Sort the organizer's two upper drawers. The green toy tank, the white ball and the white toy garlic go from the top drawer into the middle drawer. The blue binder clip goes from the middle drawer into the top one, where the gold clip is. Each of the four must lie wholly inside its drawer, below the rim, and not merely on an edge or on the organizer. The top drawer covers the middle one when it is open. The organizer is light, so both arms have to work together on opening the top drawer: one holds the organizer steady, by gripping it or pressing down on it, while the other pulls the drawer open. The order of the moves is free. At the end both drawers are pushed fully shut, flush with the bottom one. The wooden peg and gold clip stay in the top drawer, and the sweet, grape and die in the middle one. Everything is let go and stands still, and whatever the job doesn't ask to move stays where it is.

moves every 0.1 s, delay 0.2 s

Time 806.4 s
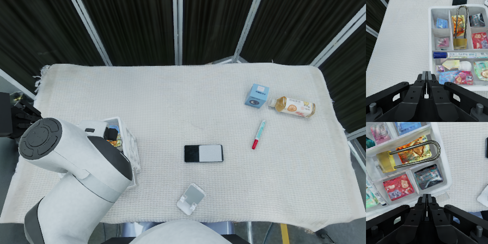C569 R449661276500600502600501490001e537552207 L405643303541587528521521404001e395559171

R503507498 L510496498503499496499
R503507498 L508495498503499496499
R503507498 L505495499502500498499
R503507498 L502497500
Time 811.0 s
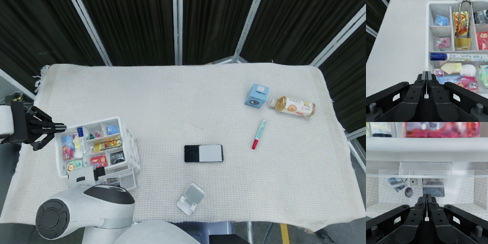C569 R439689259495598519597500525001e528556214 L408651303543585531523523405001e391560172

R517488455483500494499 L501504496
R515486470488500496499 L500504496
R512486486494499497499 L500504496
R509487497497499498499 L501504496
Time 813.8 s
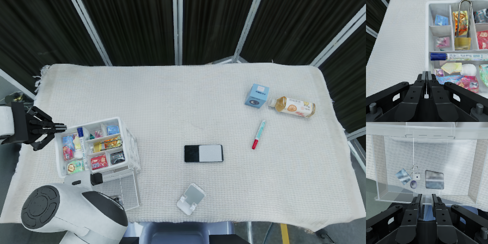C569 R441676246495600492594507533030e534552206 L408651303543585531522524405001e391560172

R499490509500497502540 L500504497
R498493506500499501530 L500504497
R498494506501499500517 L500504497
R498494507 L500504497
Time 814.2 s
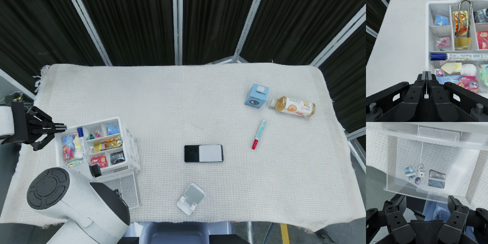C569 R442673247492599489591512539081e536551204 L408651303542585531522524405001e391560172

R498494507 L500504497
R499494506 L500504497
R500496505 L500504497
R501498504 L500504497
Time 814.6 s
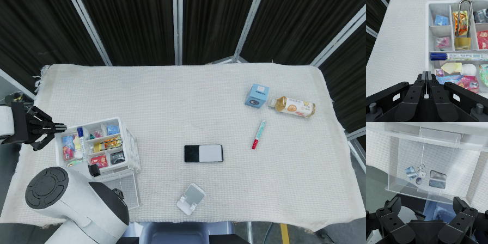C569 R441672248492599489591512539085e536551204 L408651303543585531522524405001e391560172

R502500502 L500504497
R502501501 L500504497
R502501501 L500504497
L500504497
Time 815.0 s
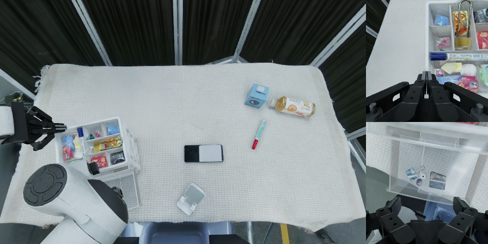C569 R441671249492599489591512540085e536551204 L408651303543585531522524405001e391560172

L500504497
L500504497
R499504498500499500500e498501503 L500504497
R493512494500493499500e492504512 L500504497
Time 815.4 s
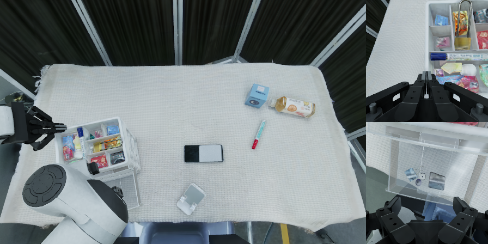C569 R441671249492599489591511540085e536551204 L408651303543585531522524405001e391560172

R483521488499485499500e486509526 L500504497
R470529479497477500500e480515542 L500504497
R455530473495472504500e478522558 L500504497
R443522472492470509500e480527569 L500504497
R436510474491472513500e487530572 L500504497
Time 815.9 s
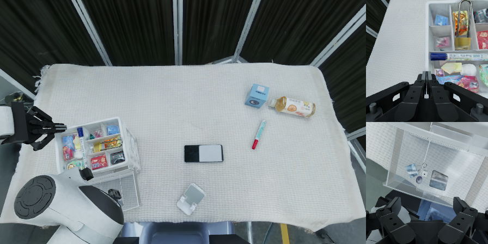C569 R438676244498600491581507558085e534553210 L408651303543585531522524405001e391560172

R439498480490477516500e494529567 L500504497
R450493487491484514500e498525553 L500504497
R466494493493491511500e499518537 L500504497
R478498496495495507500 L500504497
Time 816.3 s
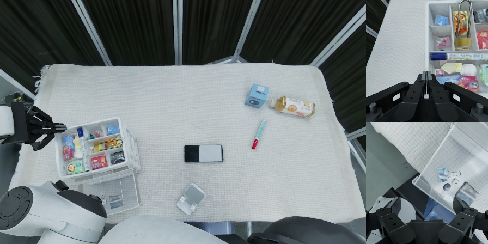C569 R425678238493599485564516575085e531558222 L408651303543585531522524405001e391560172

R485500496497498505500 L500504497
R488500495497499504500 L500504497
R489500495498499504500 L500504497
R490500495498499503500 L500504497
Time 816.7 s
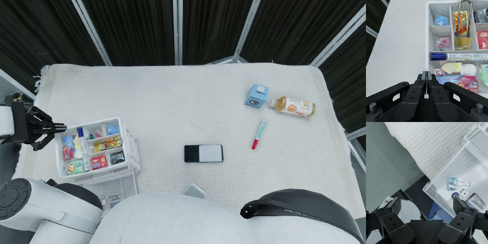C569 R421677238489598482560521578085e531561228 L408651303543585531522524405001e391560172

R492501496498499503500 L500504497
R494501498 L500504497
R496501500 L500504497
L500504497
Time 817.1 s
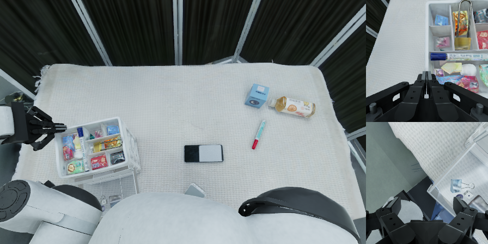C569 R419677236487597481558523578085e531561229 L408651303543585531522524405001e391560172

L500504497
L500504497
L500504497
L500504497
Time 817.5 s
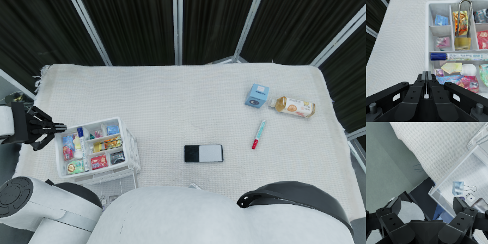C569 R418677237486597480558525578085e531562231 L408651303543585531522524405001e391560172

L500504497
L500504497
R502500501 L500504497
R502500501 L500504497
R502500501 L500504497
R501509498 L500504497
R499518496 L500504497
R498526494 L500504497
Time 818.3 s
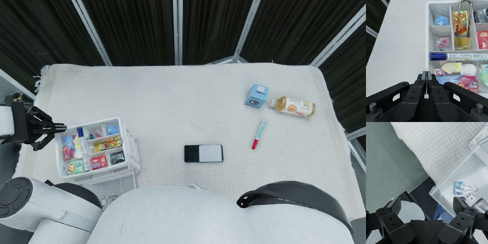C569 R418677236486597480558525578085e531563231 L408651303543585531522524405001e391560172

R496533491 L500504497
R495536488 L500504497
R494537488498503499500 L500504497
R494532489498503500500 L500504497
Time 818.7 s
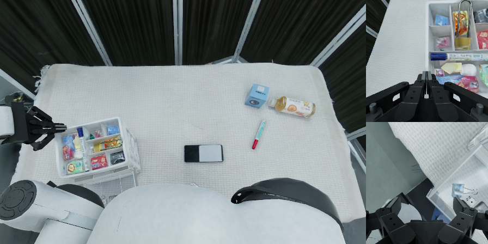C569 R418682236487597481557523579085e529564232 L408651303543585531522524405001e391560172

R495526491 L500504497
R495522493 L500504497
R496520494 L500504497
R496515495 L500504497
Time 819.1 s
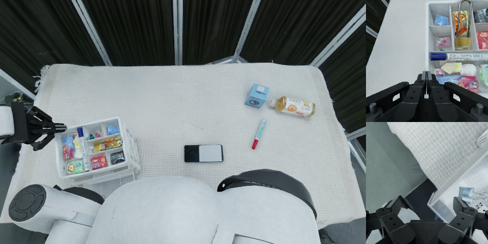C569 R417690234486597480557524579085e526568236 L408651303543585531522524405001e391560172

R497510496 L500504497
R502507500501498500500 L500504497
R508505505502494501500 L500504497
R514505509502489502500 L500504497
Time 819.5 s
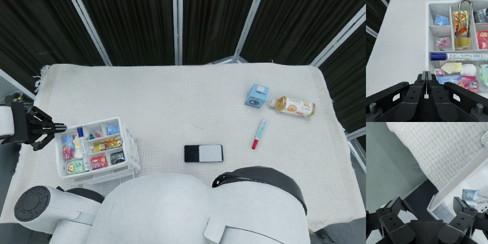C569 R417693233486597479556525579085e525569237 L408651303543585531522524405001e391560172

R519505511503484502500 L500504497
R523504512503482502500 L500504497
R524504511503481501500 L500504497
R524503510504481500500 L500504497
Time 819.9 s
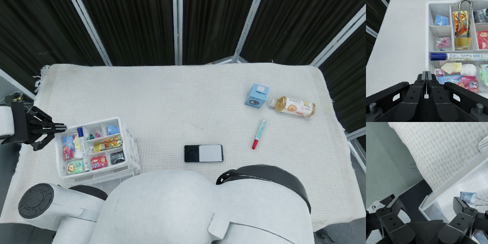C569 R419694237487597481544523587085e526569238 L408651303543585531522524405001e391560172

R523503510504481499500 L500504497
R522503510505481499500 L500504497
R520503510505482498500 L500504497
R518503508504485498500 L500504497
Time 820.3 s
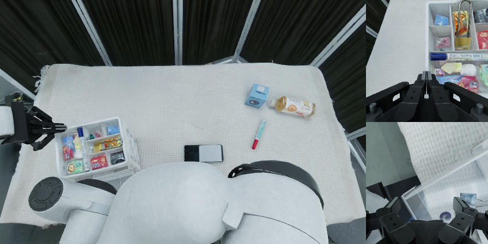C569 R424695241489598483526520594085e529569240 L408651303543585531522524405001e391560172

R516503507504488497500 L500504497
R514502505503490497500 L500504497
R512501503502492497500 L500504497
R511500503502494498500 L500504497
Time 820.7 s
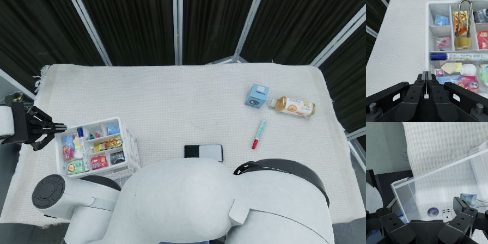C569 R427696244492599485513516598085e531569240 L408651303543585531522524405001e391560172

R509500503502495498500 L500504497
R509491502502496498500 L500504497
R508482499501498498500 L500504497
R508468498 L500504497
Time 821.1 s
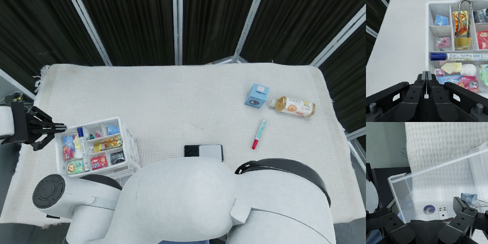C569 R428696245493599486508515599085e532568240 L408651303543585531522524405001e391560172

R508456497 L500504497
R509455498501506498500 L500504497
R509459500502512498500 L500504497
R510473504503523498492 L500504497
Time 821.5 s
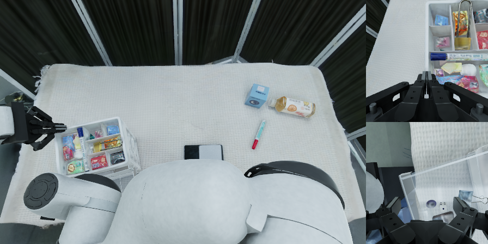C569 R428688244493599485507515599085e534566238 L408651303543585531522524405001e391560172

R511486506504532498492 L500504497
R511495508504540498486 L500504497
R510500509504544500494 L500504497
R508501511505547500488 L500504497
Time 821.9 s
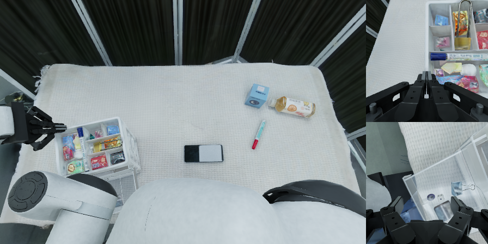C569 R428678247490599490532513594076e537560230 L408651303543585531522524405001e391560172

R507500512505548501494 L500504497
R505498511505549501488 L500504497
R505496511505548501494 L500504497
R505496511506548501489 L500504497
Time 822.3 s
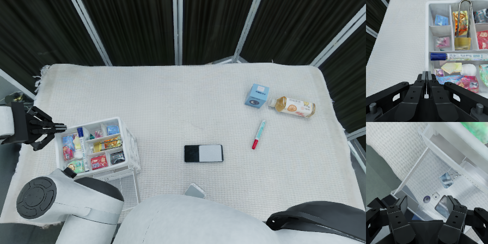C569 R430679251487599498567510574064e536558224 L408651303543585531522524405001e391560172

R505496512506548501493 L500504497
R505496513507548502488 L500504497
R505496513506548502493 L500504497
R504496509505534502494 L500504497
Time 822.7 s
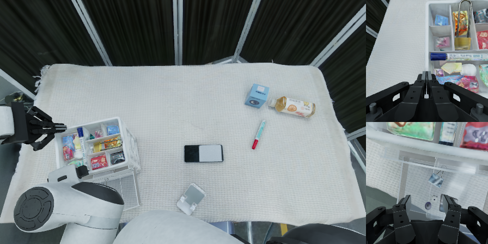C569 R431679255489599509595508528052e533556219 L408651303543585531522524405001e391560172

R503496505503520501500 L500504497
R502496503502509501500 L500504497
R502496502502505500500 L500504497
R502496502502504500500 L500504497
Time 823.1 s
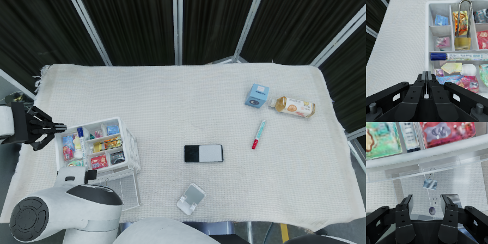C569 R432679257491599514600509503046e532556217 L408651303543585531522524405001e391560172

R501496501502503500500 L500504497
R501496500502502500500 L500504497
R501497500 L500504497
R501498500 L500504497
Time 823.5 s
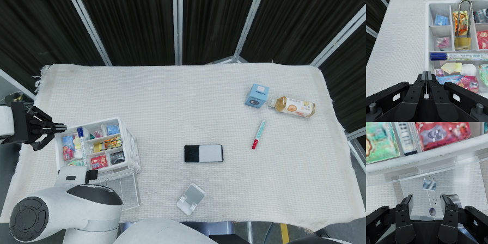C569 R432678258491598515600509501046e532556217 L408651303543585531522524405001e391560172

R502500500 L500504497
R503502500 L500504497
R503503499 L500504497
R503503499 L500504497
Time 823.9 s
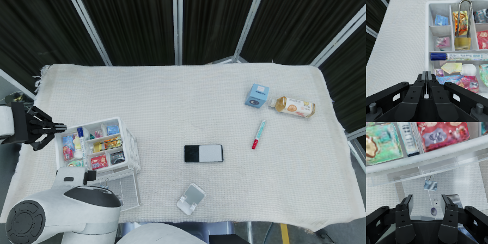C569 R431677258491598517600510500046e532555215 L408651303543585531522524405001e391560172

R502502499 L500504497
L500504497
L500504497
L500504497
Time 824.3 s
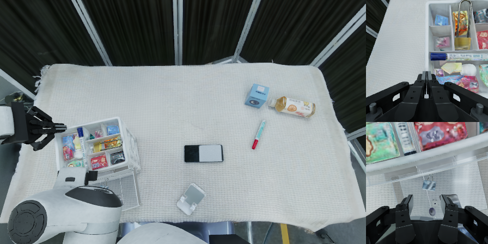C569 R432678258491598517600509500046e532555215 L408651303543585531522524405001e391560172

L500504497
R500503503502499497508 L500504497
R500507505504498495508 L500504497
R499516506503499495507 L500504497
R495524506500500497500 L500504497
R492532505 L500504497
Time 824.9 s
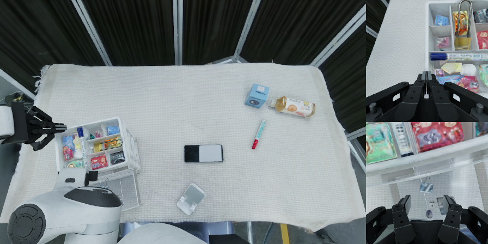C569 R434679259495598521600505502054e532556216 L408651303543585531522524405001e391560172

R489538506497500500500 L500504497
R487531504496500501500 L500504497
R485521502496500502500 L500504497
R485512501497500502500 L500504497
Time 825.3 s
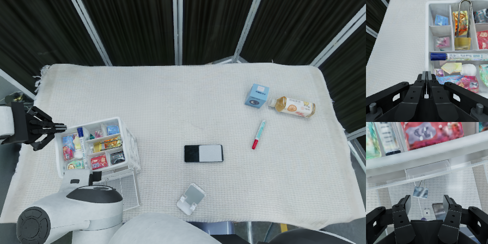C569 R436686260497597522600503502054e530557219 L408651303543585531522524405001e391560172

R486505501 L500504497
R487503501 L500504497
R488503500 L500504497
R489504501 L500504497
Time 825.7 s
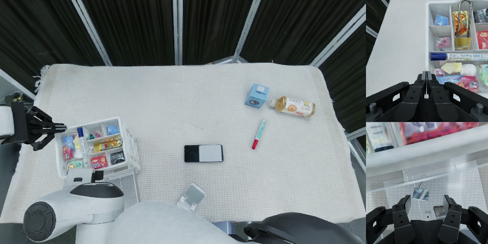C569 R435688261497598521600503501054e528559222 L408651303543585531522524405001e391560172

R492505501 L500504497
R496505501 L500504497
R498503500 L500504497
L500504497
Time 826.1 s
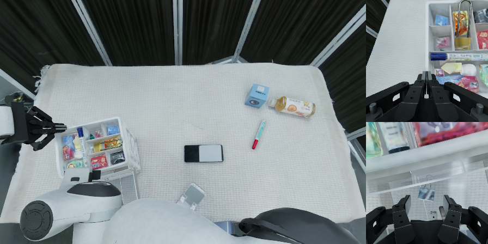C569 R432689261496598520600504502054e527560224 L408651303543585531522524405001e391560172

R501498500 L500504497
R501497500 L500504497
R501497500 L500504497
R502497500 L500504497
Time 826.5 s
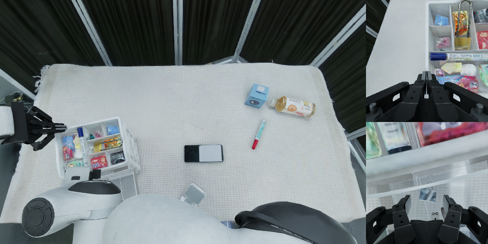C569 R431690261495598519600504501054e527561225 L408651303543585531522524405001e391560172

R502497499 L500504497
R502497499 L500504497
R502497499 L500504497
R502497500 L500504497
R502501500 L500504497
R502505501 L500504497
R502509501 L500504497
R502512501 L500504497
R502516501 L500504497
R501518500 L500504497
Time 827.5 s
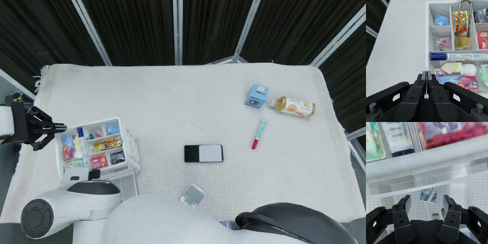C569 R431689262495598521600504502054e527561225 L408651303543585531522524405001e391560172

R500517499 L500504497
R500515499 L500504497
R499512499 L500504497
R499509499 L500504497
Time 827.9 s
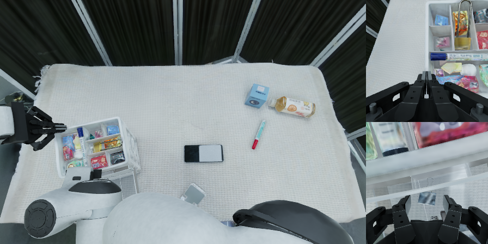C569 R432691262496598521600504502054e526562225 L408651303543585531522524405001e391560172

R499508499 L500504497
R499508499 L500504497
R499508499 L500504497
R499506499 L500504497
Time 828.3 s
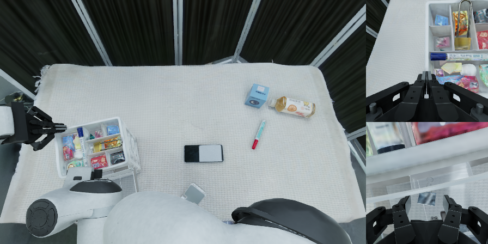C569 R432692262496598521600504502054e526562226 L408651303543585531522524405001e391560172

R499504500 L500504497
R498501501 L500504497
R498498501 L500504497
R498497502 L500504497
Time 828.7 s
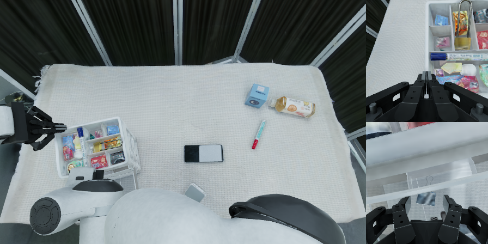C569 R432695261496598519600504502054e525563227 L408651303543585531522524405001e391560172

R498498501 L500504497
R499498501 L500504497
L500504497
L500504497
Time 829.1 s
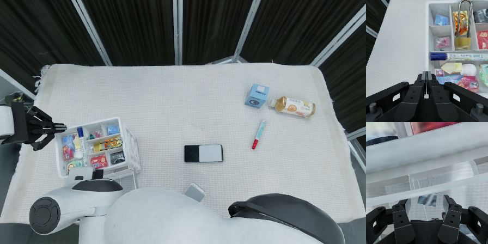C569 R431694262495598520600505502054e525563227 L408651303543585531522524405001e391560172

L500504497
L500504497
R501500500500500499460 L500504497
R501500500500500499460 L500504497
R501500500500500499460 L500504497
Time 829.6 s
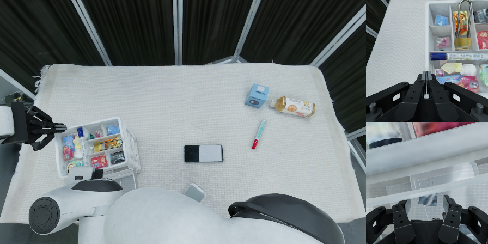C569 R431694262495598520600505502053e525563227 L408651303543585531522524405001e391560172

R501500500500500499464 L500504497
R501500500500500499470 L500504497
R500500499500500500470 L500504497
R500500499500500500470 L500504497
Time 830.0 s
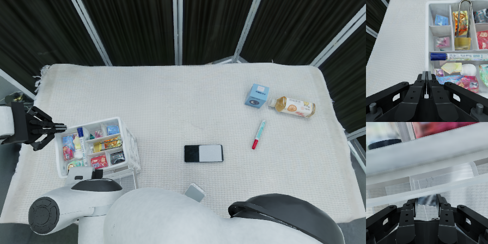C569 R432694262496598520600504501030e525563227 L408651303543585531522524405001e391560172

L500504497
L500504497
L500504497
L500504497
R503480495498500500490 L500504497
R506461490 L500504497
R517449485493500498490 L500504497
R528443483490499497490 L500504497
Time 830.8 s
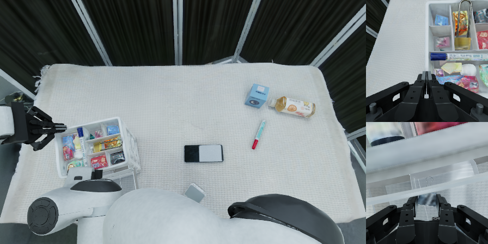C569 R431692260496598518600504500030e526561225 L408651303543585531522524405001e391560172

R544452488490504496490 L500504497
R555465493491509496490 L500504497
R567482502495518497490 L500504497
R574493509498524497490 L500504497
